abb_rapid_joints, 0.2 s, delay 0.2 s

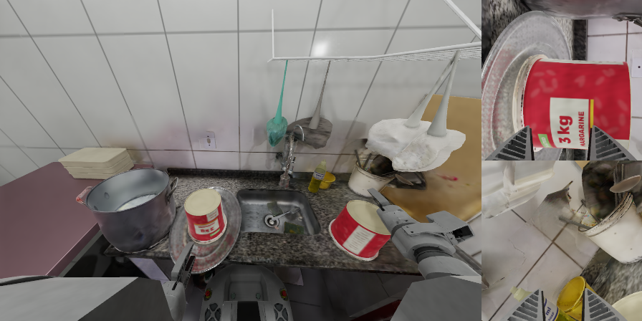R joints -128 1 32 -147 76 -8 -12, 249 -485 378, 92 -34 -20, -37 -58 -73, 37. L joints 143 48 28 -139 -109 -48 -28, 108 203 249, 95 -4 -30, 30 -2 95, 55. Base. Camera -111 26 774, 84 0 -54, 0 -100 -1
T_ROB_R: MoveAbsJ [-128.1,0.7,32.5,-147.1,75.5,-7.7,-12.3], vmax, fine, tool0;
T_ROB_R: g_MoveTo 36.8;
T_ROB_L: MoveAbsJ [143.4,47.9,28.0,-139.3,-109.4,-48.3,-27.7], vmax, fine, tool0;
T_ROB_L: g_MoveTo 54.6;
Set_base [0.0,0.0,0.0];

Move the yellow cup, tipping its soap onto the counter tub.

T_ROB_R: MoveAbsJ [-118.3,-3.7,26.8,-144.0,64.7,-7.9,-21.0], vmax, fine, tool0;
T_ROB_R: g_MoveTo 39.0;
T_ROB_L: g_MoveTo 56.1;
Set_base [-0.2,0.0,0.0];
